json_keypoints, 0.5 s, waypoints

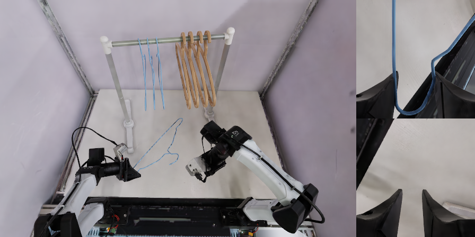R 163 -139 209, -14 33 -93, 82 57 7, 27. L 173 185 88, 34 -81 -48, -50 -59 64, 47. Camera -116 -4 958, 57 0 -82, 1 -100 1
{"right": {"points": [180.3, -178.5, 320.6, 143.8, -152.5, 206.7, 182.7, -125.7, 210.3]}, "left": {"points": [132.1, 282.2, 145.7, 156.2, 165.4, 109.6, 189.7, 204.9, 66.9]}}

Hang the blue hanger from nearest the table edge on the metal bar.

{"right": {"points": [177.3, -190.4, 309.1, 142.8, -163.3, 194.8, 184.0, -138.9, 198.2]}, "left": {"points": [127.1, 306.0, 132.3, 180.2, 200.4, 108.5, 185.2, 210.1, 88.0]}}
